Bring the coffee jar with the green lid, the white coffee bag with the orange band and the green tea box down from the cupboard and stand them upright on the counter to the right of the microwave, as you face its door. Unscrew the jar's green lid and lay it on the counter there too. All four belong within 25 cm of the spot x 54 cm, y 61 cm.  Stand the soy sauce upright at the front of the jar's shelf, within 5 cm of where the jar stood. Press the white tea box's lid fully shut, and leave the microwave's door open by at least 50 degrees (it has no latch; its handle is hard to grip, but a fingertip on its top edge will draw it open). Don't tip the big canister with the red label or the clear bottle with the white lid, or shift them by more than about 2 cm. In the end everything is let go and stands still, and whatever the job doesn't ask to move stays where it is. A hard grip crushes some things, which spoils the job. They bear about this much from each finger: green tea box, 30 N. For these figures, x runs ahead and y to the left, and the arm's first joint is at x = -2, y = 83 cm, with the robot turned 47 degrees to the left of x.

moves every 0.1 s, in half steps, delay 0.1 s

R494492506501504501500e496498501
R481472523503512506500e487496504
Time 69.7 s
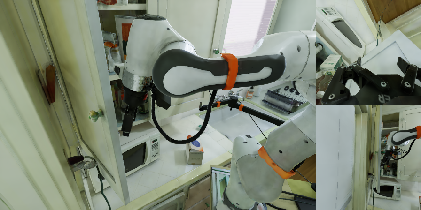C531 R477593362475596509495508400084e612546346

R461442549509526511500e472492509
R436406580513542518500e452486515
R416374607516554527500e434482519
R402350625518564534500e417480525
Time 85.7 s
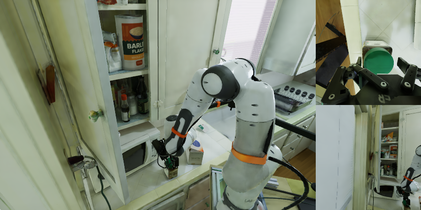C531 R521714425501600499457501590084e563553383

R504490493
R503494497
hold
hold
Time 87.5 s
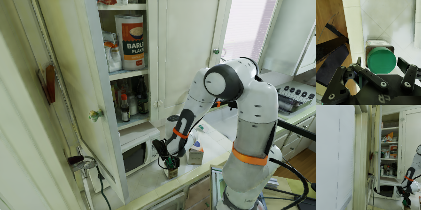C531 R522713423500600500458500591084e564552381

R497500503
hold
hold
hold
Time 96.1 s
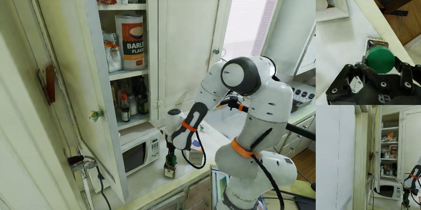C531 R522704425500600500480500402066e578549383

R511498546507562498490
R514498561511580500490
R514498569513590501490
R514500575516596504490
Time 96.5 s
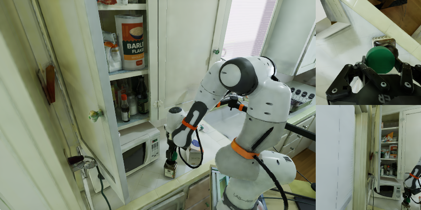C531 R525704432501600504449503414066e578549384

R515502576516600507490
R514504575514602508490
R514504575514602511490
R513504573514600511490
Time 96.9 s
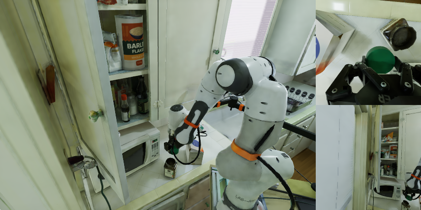C531 R528703444502599511413507451066e577550386

R513506573516600512490
R511506566513590513490
R509508559512580514490
R505512547509566511490
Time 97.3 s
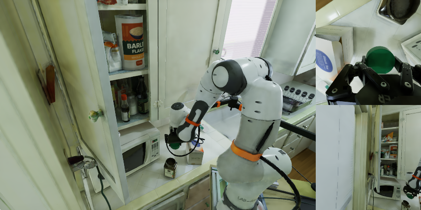C531 R530703455503598518400503500066e575552388

R503514537507554510490
R489540523504540507490
R478564512502530507490
R465600499499520504490
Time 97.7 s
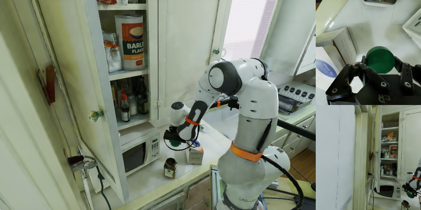C531 R531704461504598521404498528066e573554392

R456626491496510504490e422580581
R460634495496504501490e416590581
R468634502
R479612510
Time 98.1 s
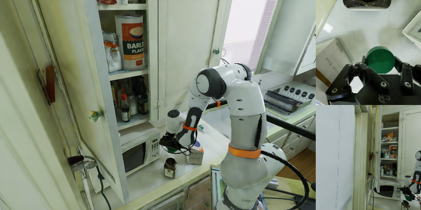C531 R525719460503598519406496534066e564563400

R488590516
R495564514
R499544510
R499532504
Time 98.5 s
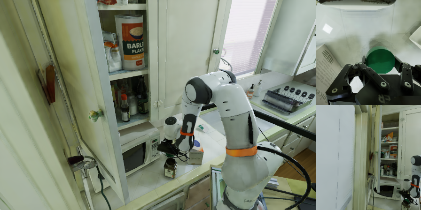C531 R523732461504598519406497534066e556572407

R500528500
R499520496
R500516494
R500512494
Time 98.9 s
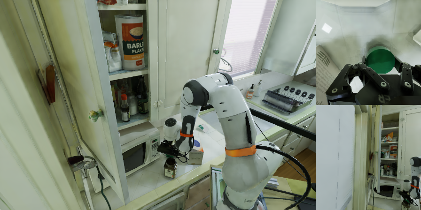C531 R523734462504598519406497534066e554575408

R501510493
R503508494
R503508494
R503508494
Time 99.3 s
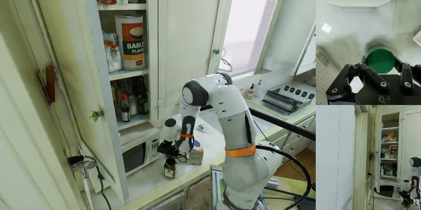C531 R523735462504598519406497534066e554576408

R501506496
hold
hold
hold
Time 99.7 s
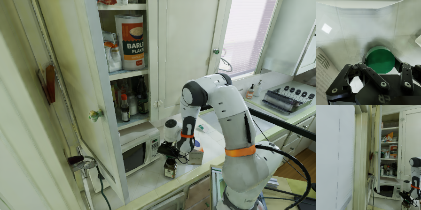C531 R523736461503598519406497534066e554576409

hold
R499498501499500501514
R499498501499500501505
R500500500499500501505
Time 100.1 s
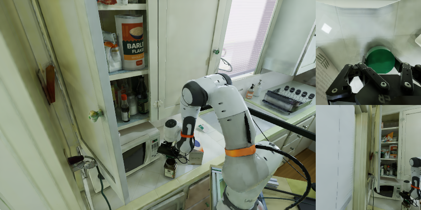C531 R523736461503598519406497534068e554576409

hold
hold
hold
hold
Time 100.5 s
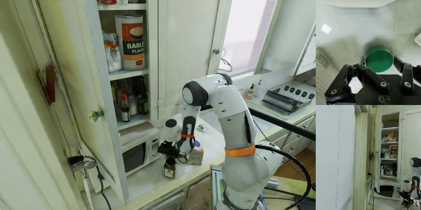C531 R523736462503598519406496534070e554576409

hold
hold
hold
R506478491
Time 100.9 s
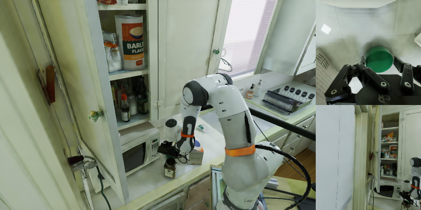C531 R523736462503598519406496534070e555576409

R510454487
R519418477
R529384467
R539358457503504494500
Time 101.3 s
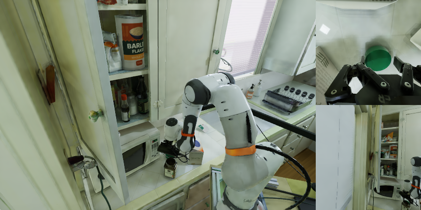C531 R522732461501598518406494533070e558573408

R546346447507504493500
R550338434515504490500
R551336421522504488500
R554326407535508484500
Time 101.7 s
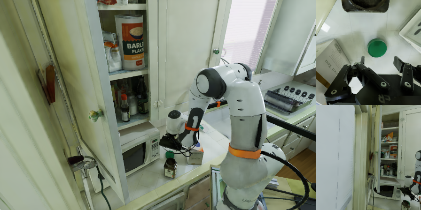C531 R525714458501597522406493533070e566559395

R553314399548512482500
R552306394556514479500
R552298394562514479500
R553296396565514479500
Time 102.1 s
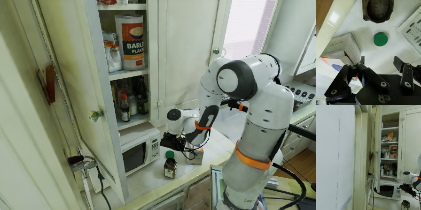C531 R530691446511591541406496533070e576546370

R555298397565512479500
R552300400560508481500e702538292
R547304406555504484500e705560331
R533310417548494488500
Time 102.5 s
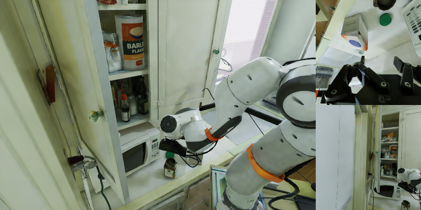C531 R533663433524572565406499535070e595544339

R521316426539486488500
R506324442530476492500
R495330451523470494500
R478338465511460497500
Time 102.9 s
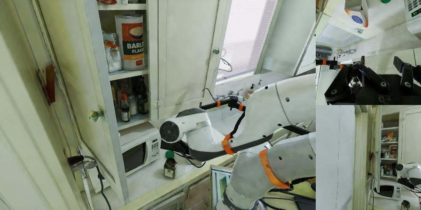C531 R532636424522555581404500527070e618553325

R466344472504452499500e640588508
R445342485496440501500e628578540
R428338494490428502500
R412336501484420502500
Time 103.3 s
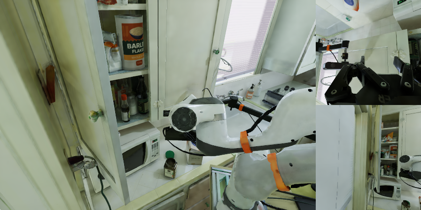C531 R526612421503551586400501502070e636564324

R405336506483416500500
R400338509483416497500
R394342509484418496500
R386348509486430495500
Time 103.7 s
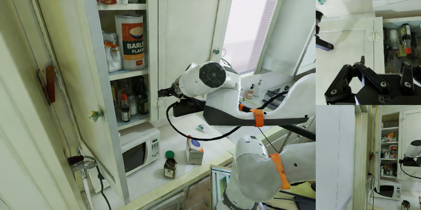C531 R513586423469556576408501462070e645568337

R376352511489440495500
R362358516494460497473
R352360521497478500473
R341366527504502504475
